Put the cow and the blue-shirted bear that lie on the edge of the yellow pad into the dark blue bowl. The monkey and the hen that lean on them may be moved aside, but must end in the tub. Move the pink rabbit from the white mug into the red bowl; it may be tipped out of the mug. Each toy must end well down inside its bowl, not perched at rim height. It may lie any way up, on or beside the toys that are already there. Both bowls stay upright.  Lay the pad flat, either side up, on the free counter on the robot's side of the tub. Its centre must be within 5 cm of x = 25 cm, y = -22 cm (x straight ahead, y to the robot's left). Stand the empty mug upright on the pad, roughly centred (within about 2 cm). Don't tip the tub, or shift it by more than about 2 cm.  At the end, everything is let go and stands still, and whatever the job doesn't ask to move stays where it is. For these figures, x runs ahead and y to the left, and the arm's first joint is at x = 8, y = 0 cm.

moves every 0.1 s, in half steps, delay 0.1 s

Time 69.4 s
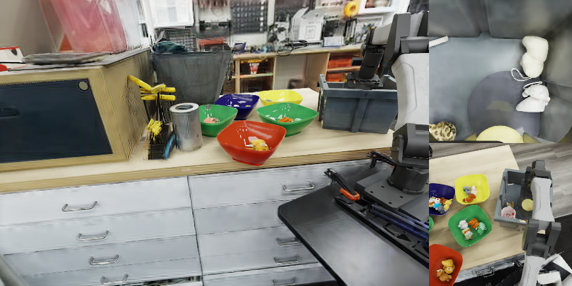C528 R650580465511595529593500464063

hold
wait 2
R496458498508496497500
R492412496515494493500
R475378479516478488500
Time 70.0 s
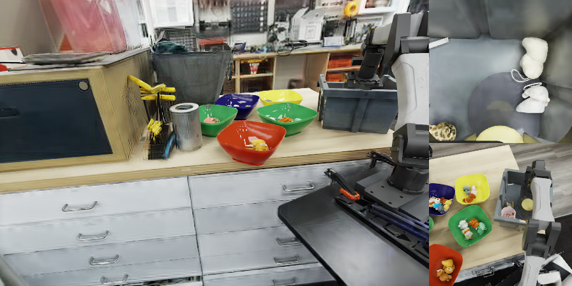C528 R650578465511595530593500464063

R459360461515464483500
R453372438506454482500
R447398424499448483500
R446430410489446486500
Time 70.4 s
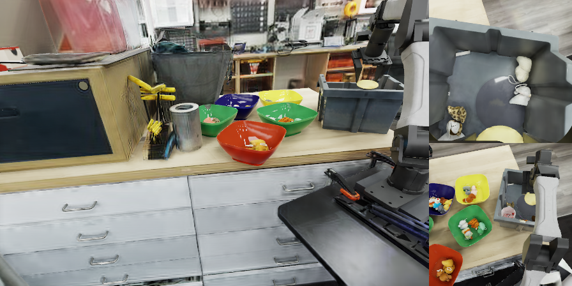C528 R648554462516588545597494477063

R448452399483444488500
R451470396480446488500
R451480396481448489500
R455492411481454492500
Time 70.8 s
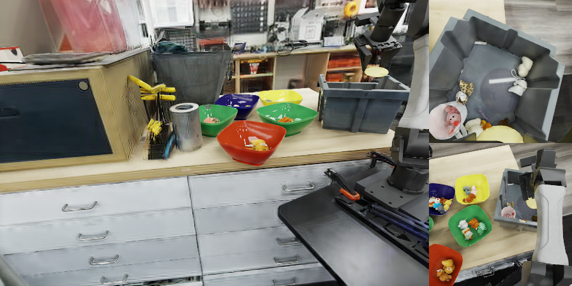C528 R643542449513587548599485500063

R455506411482456494500
R453518409482456494500
R454524414481460495500
R457522417483458495500
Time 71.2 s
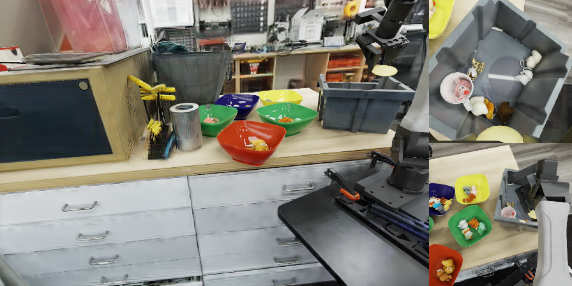C528 R638539436509588547596480519063

R456526415485456494500
R458532416483458495500
R458538416484458492500
R458542418485456494500
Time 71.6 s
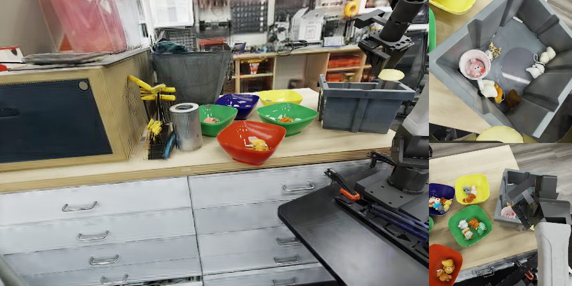C528 R633541424505589545590477536063

R460546424483458495500
R465554431485456494500
R467564432485454494500
R468566441485460494500
